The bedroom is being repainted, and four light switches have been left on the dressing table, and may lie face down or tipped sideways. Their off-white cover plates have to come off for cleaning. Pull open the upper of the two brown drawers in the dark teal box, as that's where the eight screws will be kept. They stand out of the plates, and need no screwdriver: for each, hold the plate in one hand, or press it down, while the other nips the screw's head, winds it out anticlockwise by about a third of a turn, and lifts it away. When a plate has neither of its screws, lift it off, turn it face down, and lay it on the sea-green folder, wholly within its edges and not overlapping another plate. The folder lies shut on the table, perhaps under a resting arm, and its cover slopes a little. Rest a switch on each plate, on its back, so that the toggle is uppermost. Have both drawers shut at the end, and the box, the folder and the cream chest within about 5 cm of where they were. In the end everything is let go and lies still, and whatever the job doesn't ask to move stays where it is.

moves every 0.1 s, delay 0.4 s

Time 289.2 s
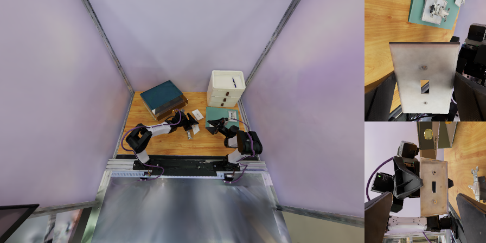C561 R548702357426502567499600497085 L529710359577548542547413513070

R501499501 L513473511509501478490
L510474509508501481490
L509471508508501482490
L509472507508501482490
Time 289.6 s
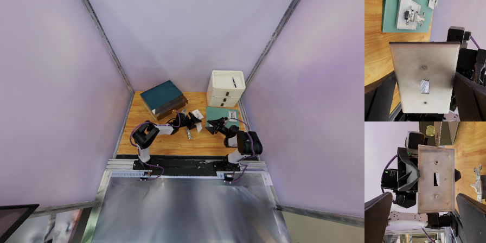C561 R548701357425501566499600497085 L535708363585529544528405509070

R501501501 L509474507508501482490
R501501502 L510473507508501482490
L508471506508501485490
L506468504509501487490
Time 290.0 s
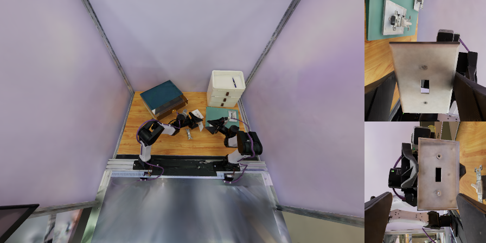C561 R548701357425501566499600498085 L538708365587520544519402507070

L505465504509501489490
L504467504508501490490
L504471504507501491490
L504472504507501492490
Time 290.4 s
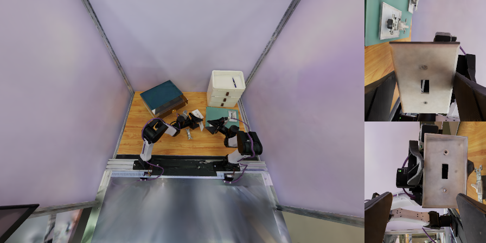C561 R548701357425500566499600498085 L539710366588513545511401508070

L504475503507501493490
L502483501505501495490
L501491500502500498490
L500497499
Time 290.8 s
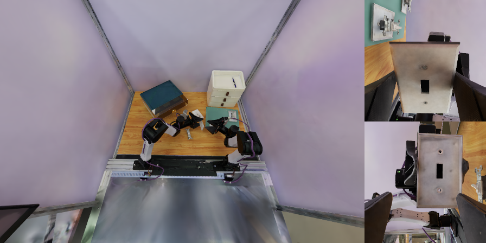C561 R548701357425500566499600498085 L540706367589507545506400504070

hold
hold
R493500502
R488500503500499500500
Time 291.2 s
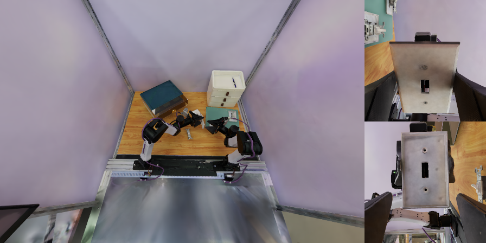C561 R548701357425500566499600498085 L540701367590501545502400500070

R485499504
R486501503499499500500
R489502503
R491504502
R491504501
R490504500498500500500
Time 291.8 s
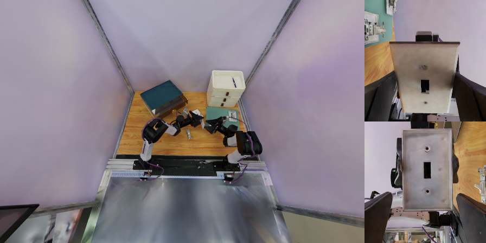C561 R544700357423499564499600500085 L540701367590501545502400500070

R488504498 L499498500
R489503496498497500500 L499497500
R490503495498496500500 L500497499
R491503494498496500500 L501497498
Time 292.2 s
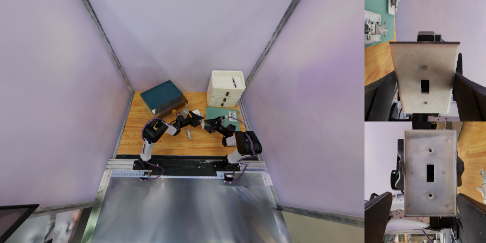C561 R542700358425500566499600499085 L540702367589503545503400501070

R491503494498495500500 L501497497
R491503493498495500500 L501497497
R491503493498495500500 L501497497
R492504493498495499500 L501498497
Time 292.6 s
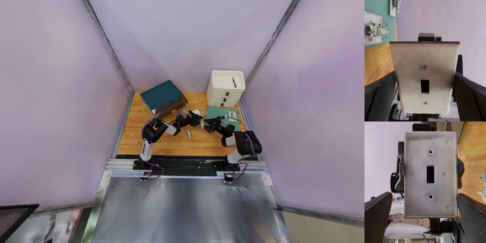C561 R542700359426500567499600499085 L540702368589503545503400501070

R494504494498496499471 L502498498
R495504494499496499471 L502498498
R497501494500497500479 L502498499
R498500495 L502499499
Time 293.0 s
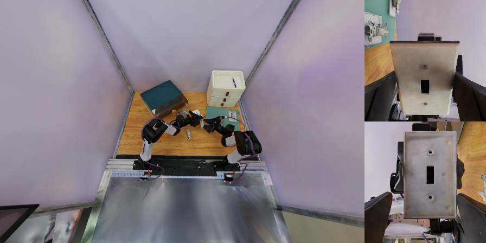C561 R541700359426500567499600499085 L539702368589503545503400501070

R499500495 L502499499
R499500495 L502499499
R499500496 L502499500
R499501496
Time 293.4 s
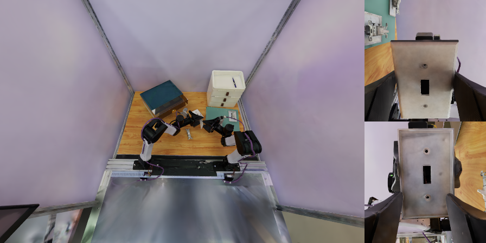C561 R540701359425501566499600497057 L539702368589503545503400501070

R499501496
R499501496
R499502497
R499502497
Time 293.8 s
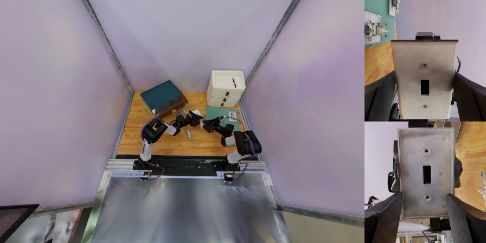C561 R540700359424501565499600498057 L540702367589503545503400501070

R499502497
R500502498
R500502498
R500503499 L499501502
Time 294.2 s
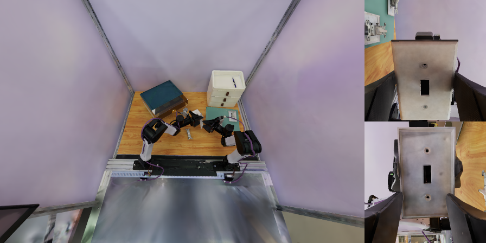C561 R540700359424500565499600499057 L540701367589502545503400500070

R501502500 L499501503
R501502500 L499501503
R501502501 L499500503
L499500503
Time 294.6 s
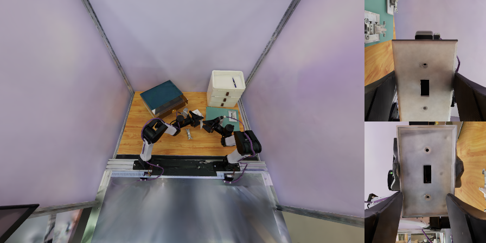C561 R539700358423500564499600499057 L540701367590502545503400500070

L499499504
L499499503
R505501502499501500528 L499499503
R510501503499502500528 L499499503
R510501503499502500521 L499499502
R516499510500506500500 L498504500
R520497514501509500500 L497510498
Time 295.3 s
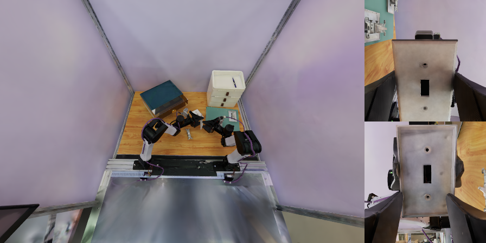C561 R539700357423500564499600499063 L540702367590503544502400501070

R522497516501510500500 L496510499
R523497518501511500500 L497510499
R523497518502512500500 L497510499
R523496519502512500500 L497510498
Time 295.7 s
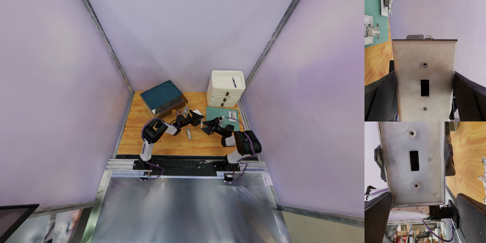C561 R539701354418501558499600497085 L541699367589499545500400499070

R522496518503512500500 L498509498
R519495518503512500500 L498508498
R516495518503512500500 L499505499
R515495518503512500500 L499504500
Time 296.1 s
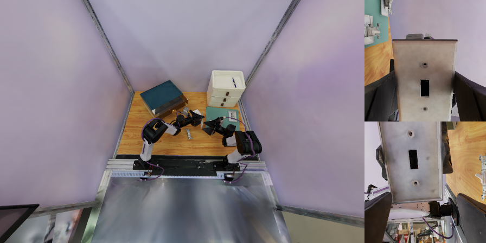C561 R541702354418502558499600495085 L541699367589500545500400499070

R515495518503512500500 L500503500
R515495518503512500500 L500502500
R513495517503511500500
R510495514503509500500
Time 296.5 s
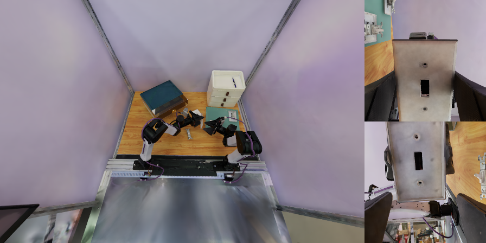C561 R542702354418502558499600495085 L541701367589501545501400500070

R507496512503507500500
R505496509502506500500
R503497506502504500500
R502498504
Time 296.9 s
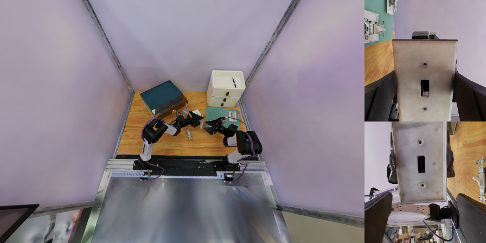C561 R545702356421502562499600496085 L541701367589502545502400501070

R500498502
hold
hold
hold
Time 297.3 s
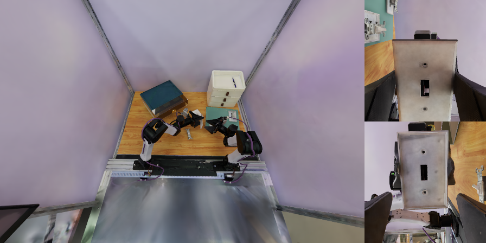C561 R546701358424501566499600497085 L541702367589502545502400501070

hold
hold
hold
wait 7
R498500498499504500500
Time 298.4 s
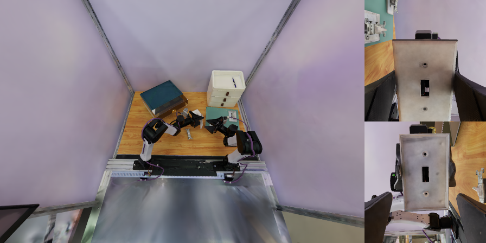C561 R546701359425500566499600498085 L541702367589502545502400501070

R497500496499508500500
R497500495499508500500
R495502492498510501500
R496505492497512501500
R497507493496511501500
R500504495497508500500
R503503499498506500500
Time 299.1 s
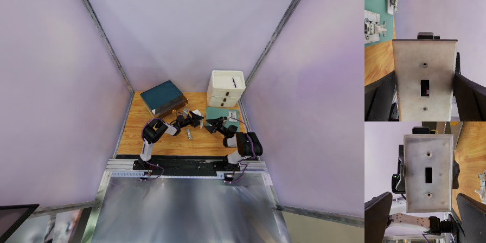C561 R545699358428499569499600500085 L540702367589502545502400501070

R502506498497504500500
R501507496497503500500
R500507495497502500500
R499506495
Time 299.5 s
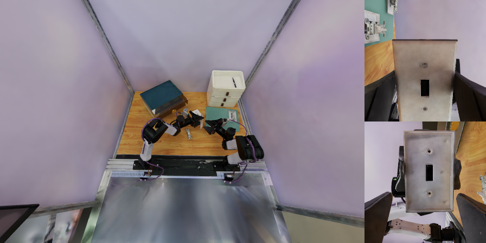C561 R544699357434499575499600500085 L540702367589502545502400501070

R499502497
hold
hold
hold
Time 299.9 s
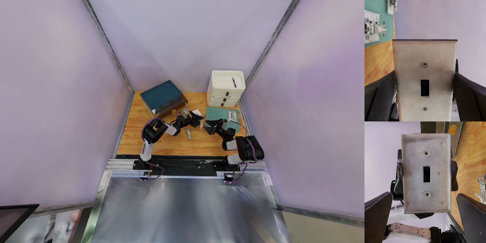C561 R545701357435501576499600498085 L540702367589502545502400501070

hold
hold
R494500500
R489499501500501500500
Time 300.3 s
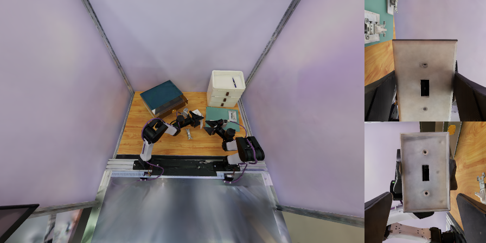C561 R545701357436501577499600498085 L540702367589502545502400501070

R490499501
R492499503
R495498505500504500500
R494498504500504500500
R493498503500504500500
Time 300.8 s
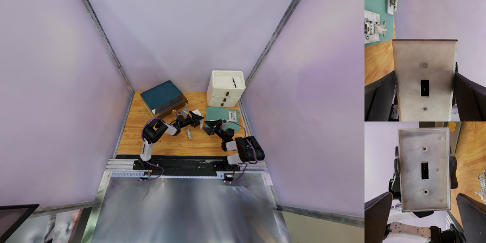C561 R542701356435501576499600497085 L540702367589502545502400501070

R494498504501504500500
R494499504501504500500
R496499504501504500500
R499499504500503500500
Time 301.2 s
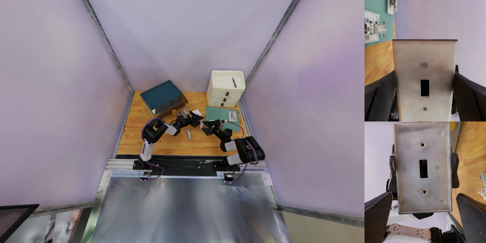C561 R539701356436502577499600497085 L540702367589502545502400501070

R501499504
R502499504
R501498503
R501497503
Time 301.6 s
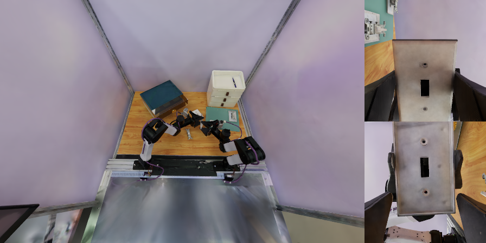C561 R536701356437502578499600497085 L540702367589502545502400501070

R501497502
R500497502502501500471
R500497502502500500471
R500497502501500500479
